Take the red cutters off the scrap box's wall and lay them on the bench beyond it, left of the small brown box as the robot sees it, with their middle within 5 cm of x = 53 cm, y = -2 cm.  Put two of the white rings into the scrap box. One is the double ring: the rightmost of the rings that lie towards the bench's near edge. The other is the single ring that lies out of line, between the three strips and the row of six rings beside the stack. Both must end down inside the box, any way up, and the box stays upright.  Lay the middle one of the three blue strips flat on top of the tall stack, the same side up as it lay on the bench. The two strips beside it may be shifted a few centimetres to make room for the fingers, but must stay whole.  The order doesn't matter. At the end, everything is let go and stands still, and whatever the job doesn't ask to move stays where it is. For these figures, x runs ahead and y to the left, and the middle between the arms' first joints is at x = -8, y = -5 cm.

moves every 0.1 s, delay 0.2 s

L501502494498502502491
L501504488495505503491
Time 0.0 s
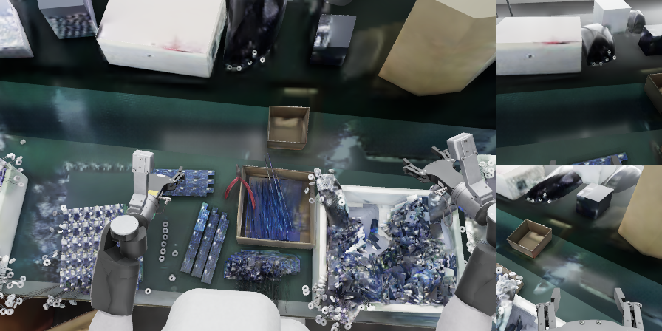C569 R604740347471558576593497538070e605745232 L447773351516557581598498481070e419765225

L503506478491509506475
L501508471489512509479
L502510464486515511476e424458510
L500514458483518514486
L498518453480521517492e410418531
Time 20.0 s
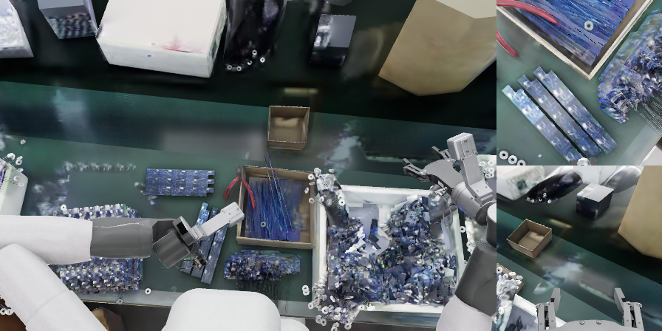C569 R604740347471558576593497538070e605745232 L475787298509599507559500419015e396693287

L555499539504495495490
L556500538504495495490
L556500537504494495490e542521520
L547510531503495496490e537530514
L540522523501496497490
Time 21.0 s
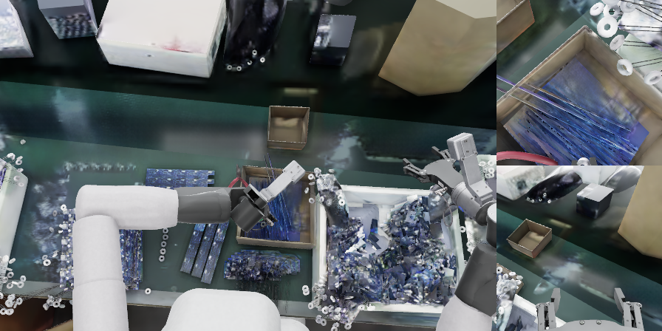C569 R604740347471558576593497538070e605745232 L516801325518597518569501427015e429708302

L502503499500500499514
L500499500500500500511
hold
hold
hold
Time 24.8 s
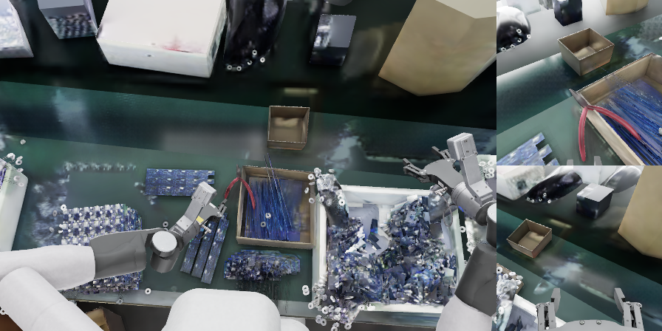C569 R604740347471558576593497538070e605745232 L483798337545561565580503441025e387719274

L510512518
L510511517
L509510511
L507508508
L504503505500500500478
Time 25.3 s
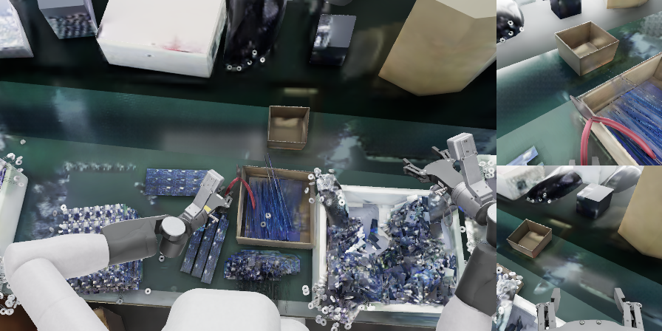C569 R604740347471558576593497538070e605745232 L488805344546563562580501440021e393721278

L502500502500500500478
L501499501500500500489
L501499501499500500493
L501499501499500500493
L500499501500500500493
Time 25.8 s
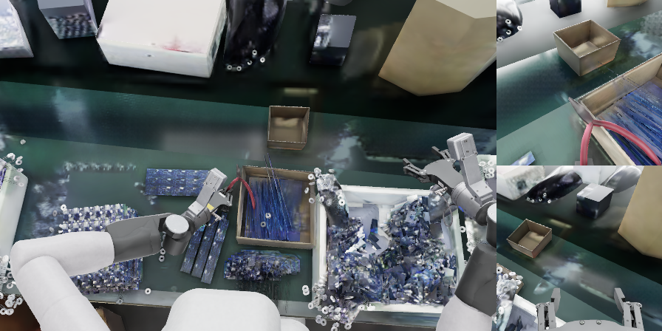C569 R604740347471558576593497538070e605745232 L489806345546564562580501440007e394723279

hold
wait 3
L500492501
L500485500
L500471500
L500462500
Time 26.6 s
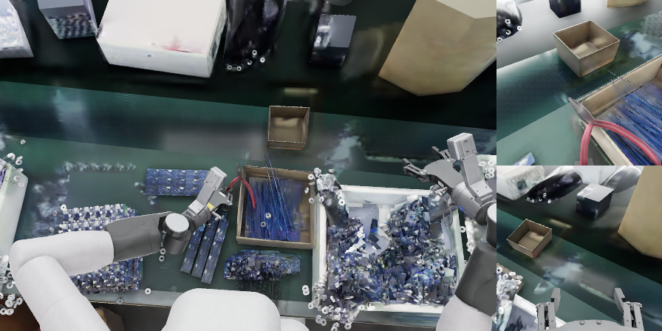C569 R604740347471558576593497538070e605745232 L489803345546564562580501440007e394721280

L499459510495495501493
L497463517489490503493
L500472526486487504493e517495519
L502484529484485505493e528501526
L500493531482483506493
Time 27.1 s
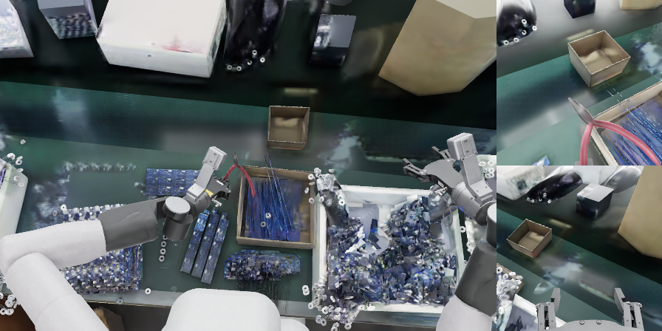C569 R604740347471558576593497538070e605745232 L487788350535575556587496451007e396715284

L500495531481483506493
L499498533482483506493
L498502534482483506493
L499514533483484505493
L499522532485485505493e567513516
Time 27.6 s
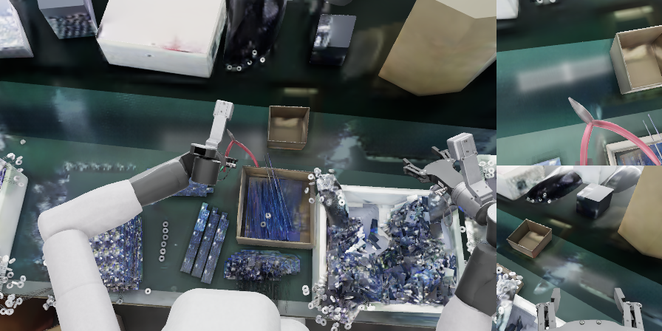C569 R604740347471558576593497538070e605745232 L486788364510594532598496482007e417715296

L499534520490490504493e556522506
L504544508494494501493
L503539501496498500493
L501528501
L499520500
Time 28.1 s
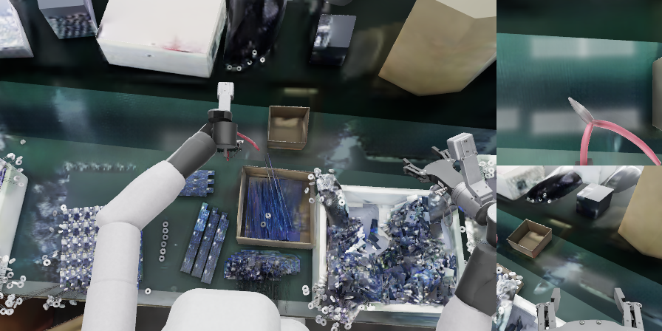C569 R604740347471558576593497538070e605745232 L487803374501598518600499498007e440720300

L499516498e510511496
L500513498e508510496
L503512496
L501505498499500500519
L500500499500500501519
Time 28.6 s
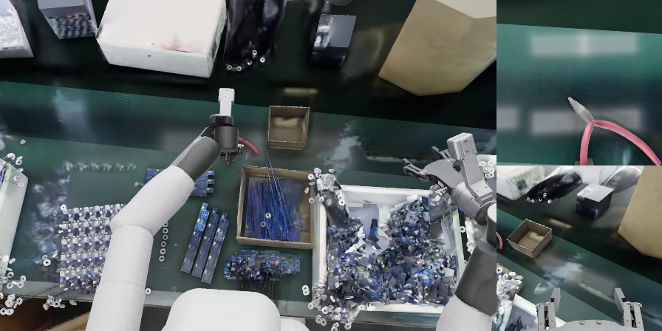C569 R604740347471558576593497538070e605745232 L487811375501598518600499498007e445723299

L500499499500501500515
hold
hold
hold
hold
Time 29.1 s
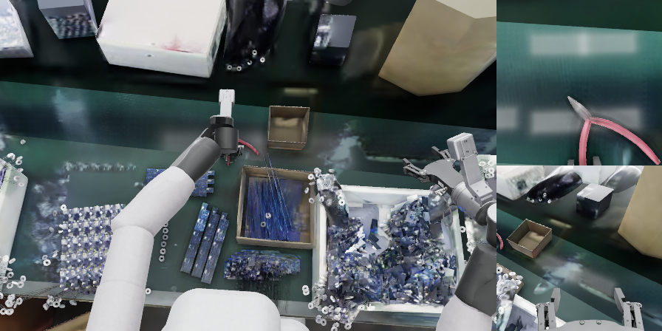C569 R604740347471558576593497538070e605745232 L487811374501598518600500498024e444723299

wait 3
L500492498
L500484497
L499474488502501500505
L498468478504503500505
L495473459508507499513
L493479445511509498510
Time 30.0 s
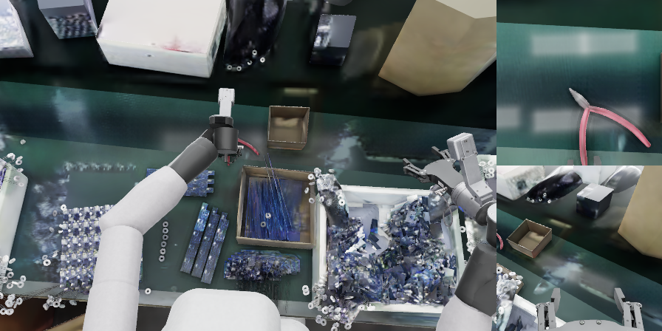C569 R604740347471558576593497538070e605745232 L486801369500598519600500495028e433724297

L491493433511511498516e435515465
L491503432511511499511
L493511439508509499513
L494513447506508499508
L495511462504506499507
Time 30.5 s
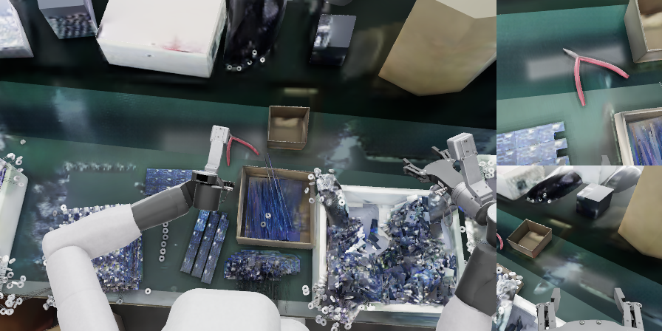C569 R604740347471558576593497538070e605745232 L481797341508592538598500479050e406728285

L497509472502504499500
L498504487e493496496
L500502494e498495501
hold
hold
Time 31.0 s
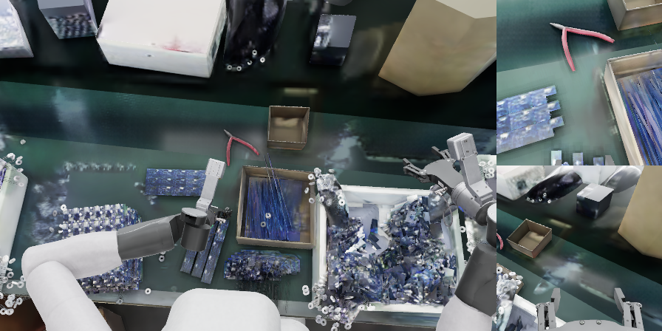C569 R604740347471558576593497538070e605745232 L479800330512590541596500473057e398729278

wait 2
L502507511
L505514522
L503516518
L501514507
L500512500
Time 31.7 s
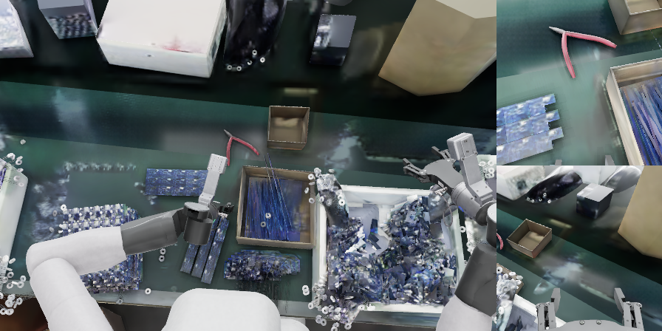C569 R604740347471558576593497538070e605745232 L481804335512590542596499473057e400730280

L500510499
L500511499
L499513499
L499509497
L499504496
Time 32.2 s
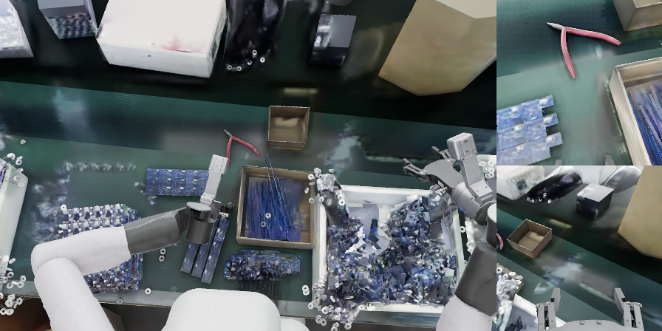C569 R604740347471558576593497538070e605745232 L481809335512590542596500473057e401731280

L499501494
L498501492
L497501490e496496500
L497502490e496495500
L497501494
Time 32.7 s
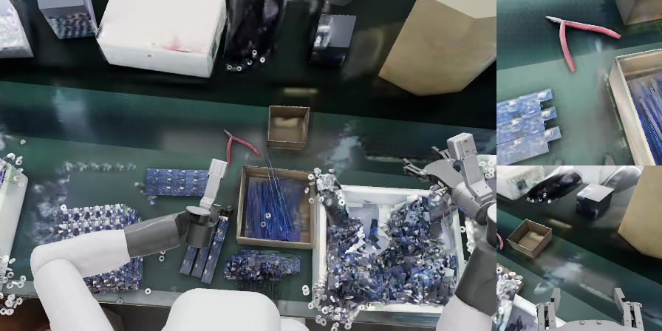C569 R604740347471558576593497538070e605745232 L480810332512590542596499473057e400732279

L497501495
L497501495499500501500
L497501493
L498502491
L498502493
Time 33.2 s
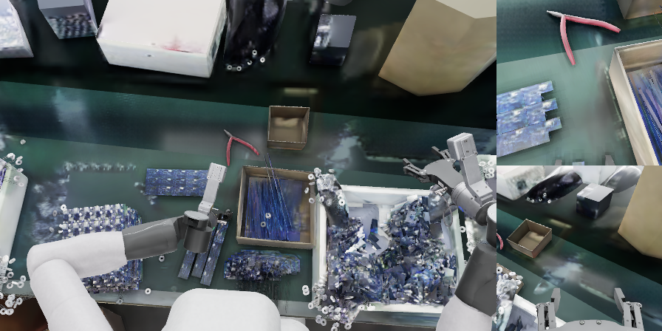C569 R604740347471558576593497538070e605745232 L479810330512590542596500473057e399730279

L498502497
L499502499
L499502499499500501460
L499502499499500501460e501496504
L499501500499500500470
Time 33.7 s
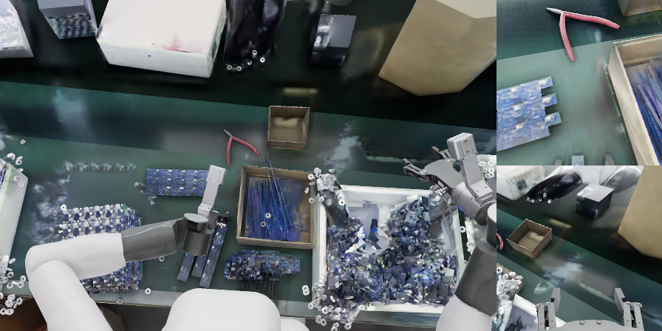C569 R604740347471558576593497538070e605745232 L479810329512590541596500473044e398730279

L500500501500500500489
L499500501500500500489
L499500501500500500489
hold
hold
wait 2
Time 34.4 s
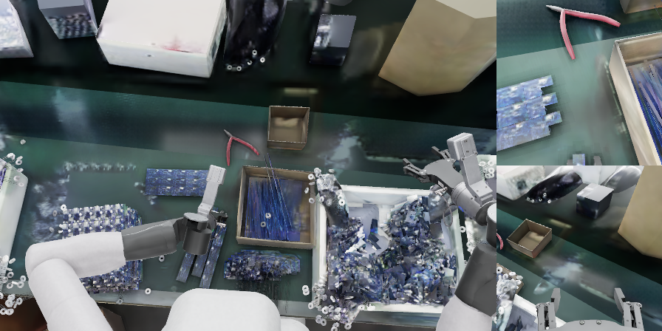C569 R604740347471558576593497538070e605745232 L479810329512591541596500473026e398729279

L500493500
L500485500
L496471500
L492461500501499500490
L477454500501498500490
L466451498501497500490
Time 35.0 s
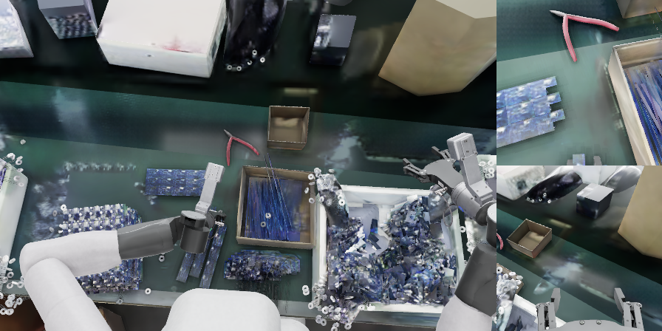C569 R604740347471558576593497538070e605745232 L477801328511591540597500474026e394724277

L457449498502496500490
L457449497502497500490
L453451497502496500490
L450453497502496500490
L445462496502496500490
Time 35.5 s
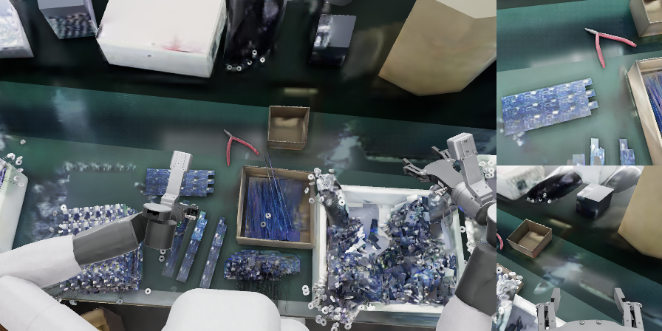C569 R604740347471558576593497538070e605745232 L456777326509591540598499480026e380711264

L440470496502495501490
L435483493501495501490
L434491493501495501490
L435498492500494501490
L439500492500495501490
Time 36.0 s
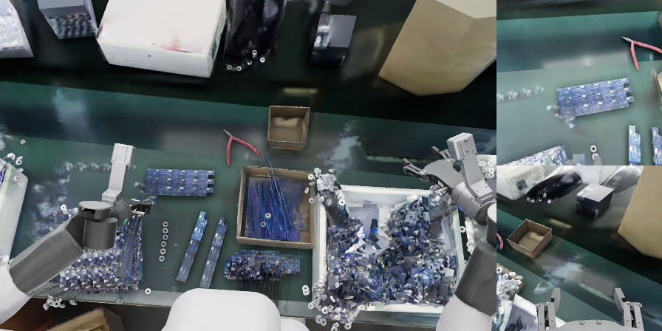C569 R604740347471558576593497538070e605745232 L427765324507591542599499486026e370698240

L453510493500497501490
L467518494
L484519495
L492516497
L498513498
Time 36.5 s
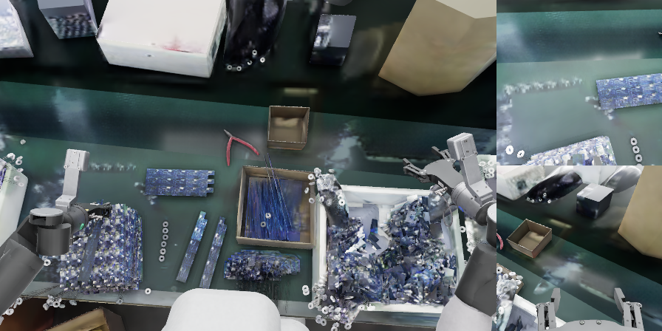C569 R604740347471558576593497538070e605745232 L407770322504590542599500490026e370693224

L500511499
L501506500
L501502500
hold
hold
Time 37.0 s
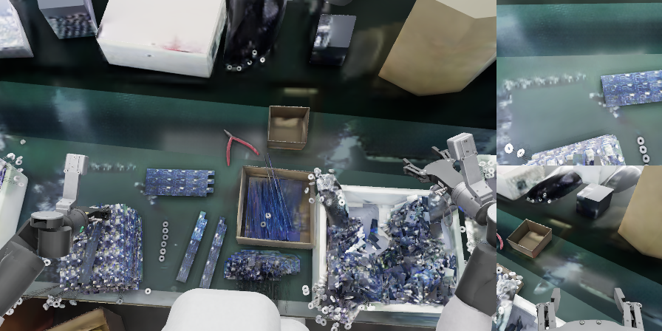C569 R604740347471558576593497538070e605745232 L406774322504591542600500490026e370693224

L500500500500499500520
L500500500500499500520
L501500500500500500515
hold
hold
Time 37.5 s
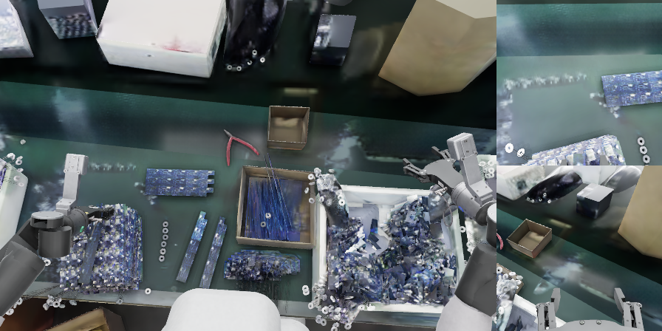C569 R604740347471558576593497538070e605745232 L406774322504591542600500491045e370693224

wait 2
L500492500
L500484500
L498470499
L498462497
L497465498
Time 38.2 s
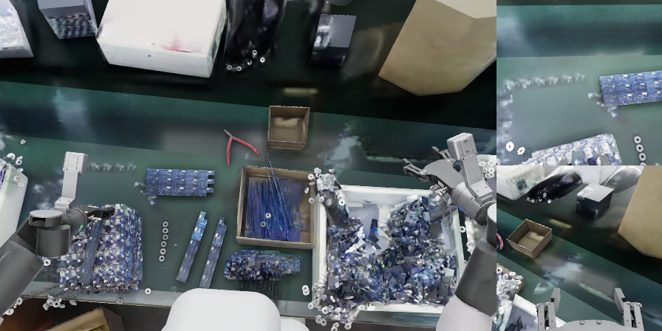C569 R604740347471558576593497538070e605745232 L407768321504591541600499490045e370693223

L498473498
L498486499
L498495500
hold
hold
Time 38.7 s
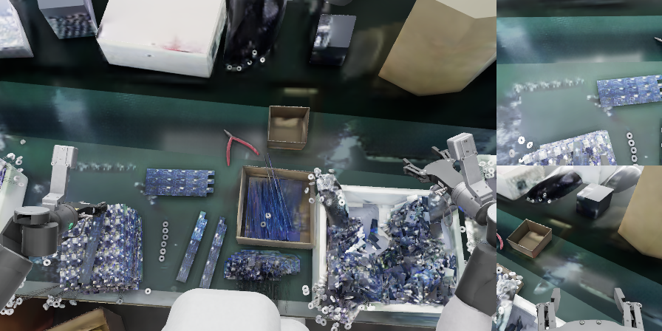C569 R604740347471558576593497538070e605745232 L406758320504591542600500491045e371692220

hold
hold
hold
hold
hold
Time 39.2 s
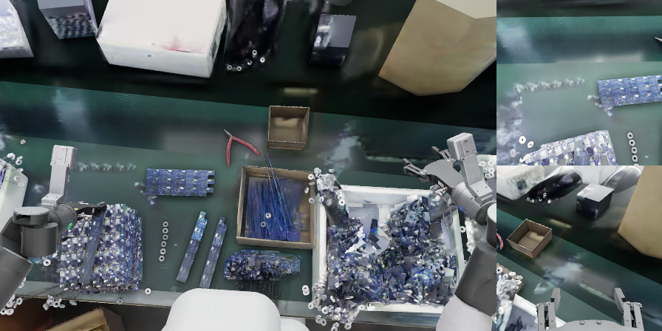C569 R604740347471558576593497538070e605745232 L406758320504591542600500491045e371692220

hold
hold
hold
hold
hold
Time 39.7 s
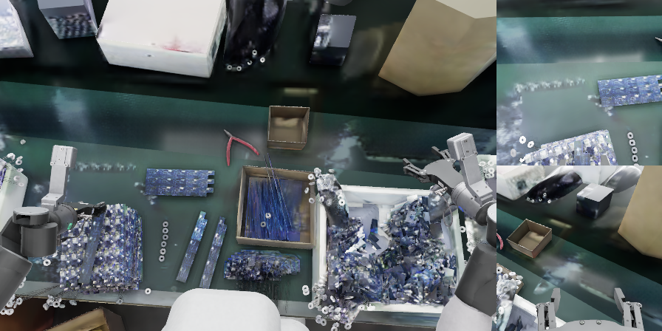C569 R604740347471558576593497538070e605745232 L406757320504591542600500491045e371692220

hold
hold
hold
hold
hold
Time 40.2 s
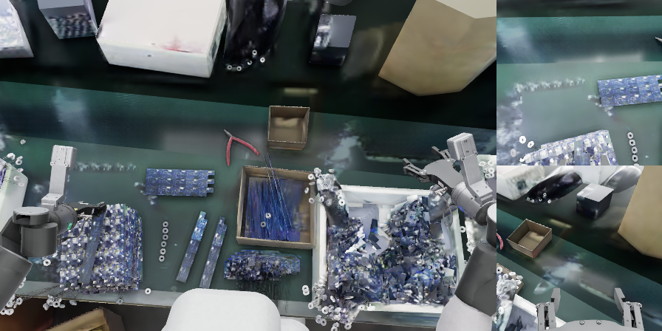C569 R604740347471558576593497538070e605745232 L406758320504591542600500491045e371692220

done
